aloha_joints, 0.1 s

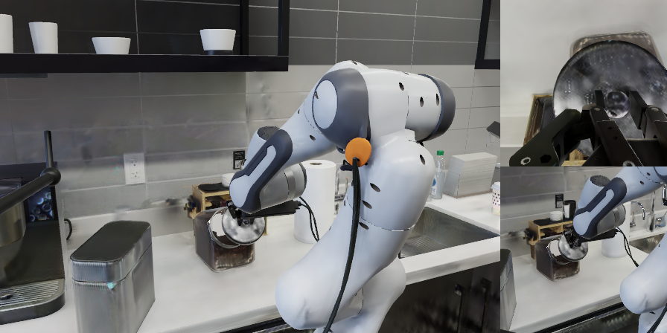R joints 7 -26 -8 -157 -14 167 12, 504 11 179, 56 0 -83, 1 100 0, 27. Camera -591 382 617, 92 -32 -23, -33 -94 0
[0.130, -0.446, -0.141, -2.748, -0.237, 2.921, 0.208, 0.32]

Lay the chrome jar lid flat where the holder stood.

[0.174, -0.510, -0.211, -2.708, -0.184, 2.684, 0.121, 0.00]
